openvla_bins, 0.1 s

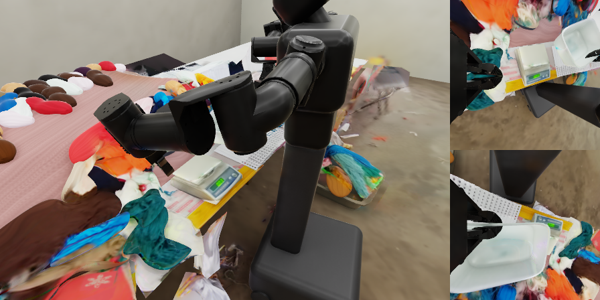R 105 -114 1173, -30 90 30, -91 -36 18, 3. L -174 65 843, 29 59 75, 64 46 -61, 0. Camera 736, 0 -83 -56

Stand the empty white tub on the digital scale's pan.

125 130 125 128 127 127 0 128 128 128 128 128 128 0
